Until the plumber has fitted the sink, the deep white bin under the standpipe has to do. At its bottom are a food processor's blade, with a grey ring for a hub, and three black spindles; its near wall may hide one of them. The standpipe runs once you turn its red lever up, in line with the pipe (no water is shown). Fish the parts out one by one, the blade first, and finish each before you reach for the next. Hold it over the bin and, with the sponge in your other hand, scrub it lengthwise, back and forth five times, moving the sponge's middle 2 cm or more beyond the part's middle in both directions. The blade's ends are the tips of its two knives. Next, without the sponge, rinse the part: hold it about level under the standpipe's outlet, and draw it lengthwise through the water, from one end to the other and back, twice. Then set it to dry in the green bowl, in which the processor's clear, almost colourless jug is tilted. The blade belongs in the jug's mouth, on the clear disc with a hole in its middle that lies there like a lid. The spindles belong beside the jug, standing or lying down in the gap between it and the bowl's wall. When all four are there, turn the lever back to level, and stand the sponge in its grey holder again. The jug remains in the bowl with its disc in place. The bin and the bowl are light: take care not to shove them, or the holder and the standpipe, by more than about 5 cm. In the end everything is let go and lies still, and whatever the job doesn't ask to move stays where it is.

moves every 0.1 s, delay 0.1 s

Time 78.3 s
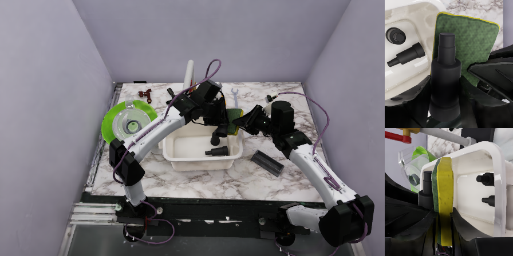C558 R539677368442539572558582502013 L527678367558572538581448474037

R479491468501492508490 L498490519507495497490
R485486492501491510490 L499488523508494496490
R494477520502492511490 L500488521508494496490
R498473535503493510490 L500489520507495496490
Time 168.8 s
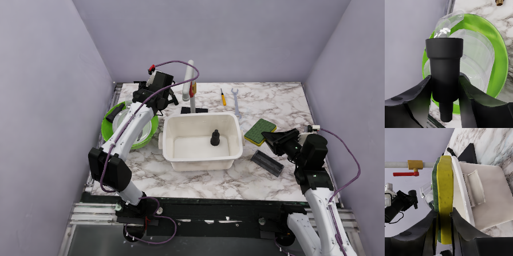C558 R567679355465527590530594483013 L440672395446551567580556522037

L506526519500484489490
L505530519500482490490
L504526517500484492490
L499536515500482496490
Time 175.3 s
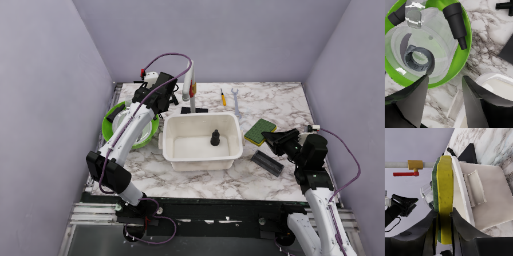C558 R567679355465527590530594483013 L451674384458564565590520539052

L517482473511507498500
L515480476513505497500
L517483477513505497500
L523488473513507498500
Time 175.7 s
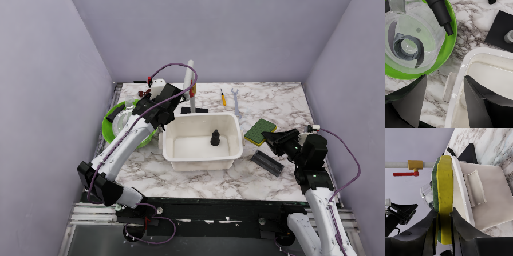C558 R567679355465527590530594483013 L460673375470562572595514528054

L518487479512505499500
L517488483513504498507
L520491487513504498507
L527495484513506498505
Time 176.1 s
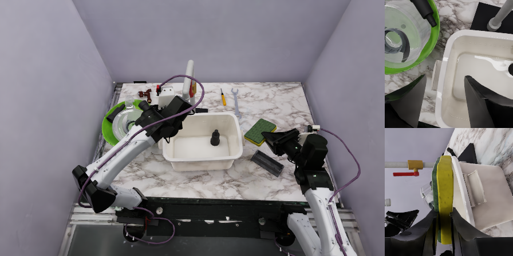C558 R567679355465527590530594483013 L469673368480559578598509518058

L523493487512505498500
L523495493511504497500
L524497498510504497500
L530501498509505497500
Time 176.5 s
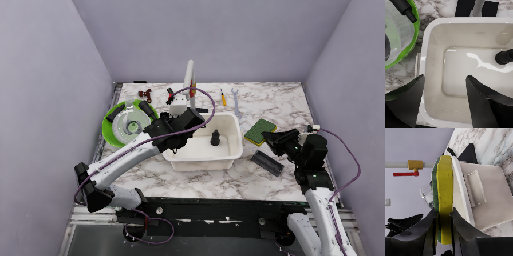C558 R567679355465527590530594483013 L480676362490556582599507507060

L526500499508504498500
L527506504507504498500
L528511508505503499500
L534515510505505499500
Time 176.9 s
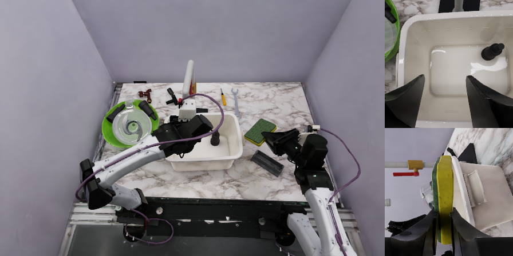C558 R567679355465527590530594483013 L490679361498555584600503500060

L529511508504505499500
L530514509503506499500
L530513512502506499500
L536517514502508499500
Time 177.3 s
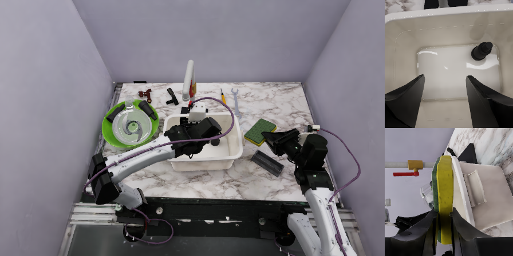C558 R567679355465527590530594483013 L498685363502555583600502496060

L529515512502507500500
L527515513502506499500
L525516516501506499500
L528521519501506499500
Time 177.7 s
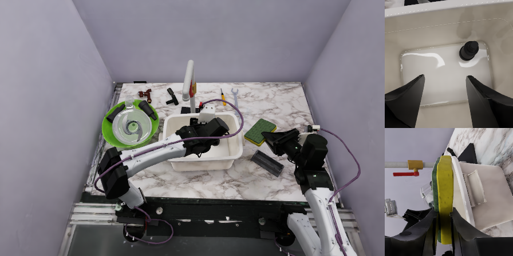C558 R567679355465527590530594483013 L508693366508558581599501489060

L521516516501505500500
L519514518501504500500
L518510519502504499500
L518510521502504498500
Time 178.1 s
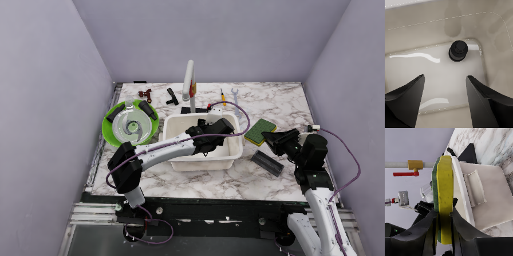C558 R567679355465527590530594483013 L515702369512561578599501484060

L518508520503504498500
L514498516504503498500
L512494515505502498500
L510493515505501498500
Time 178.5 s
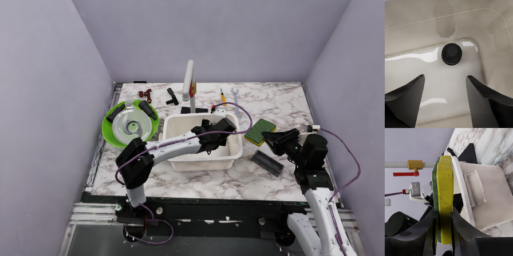C558 R567679355465527590530594483013 L519709372515564575598501480060

L509493516505501498500
L508492516505500498500
L508490515505500498500
L508488515505500498500
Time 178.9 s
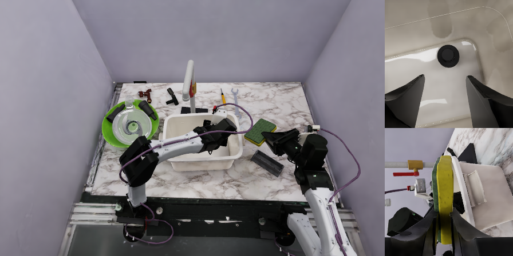C558 R567679355465527590530594483013 L521713374516565574598501479060

L508489515505500498500
L507488515505500498500
L506487513506500498500
L505484512506500498500
